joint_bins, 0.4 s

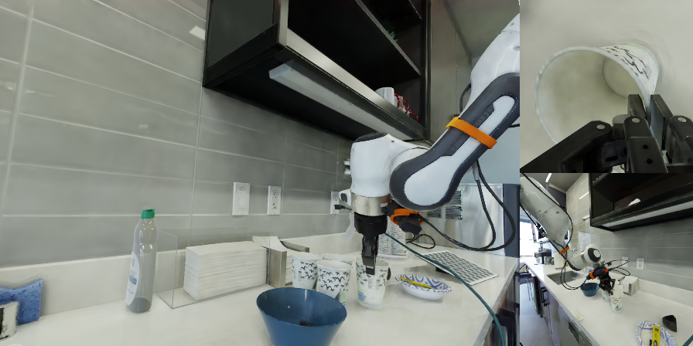R joints -17 -1 11 -137 -37 143 4, 522 -111 107, 14 -39 -91, -31 86 -41, 8. Camera 221 560 277, 75 -66 9, -67 -74 6

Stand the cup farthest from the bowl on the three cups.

126 128 130 128 127 128 130 22
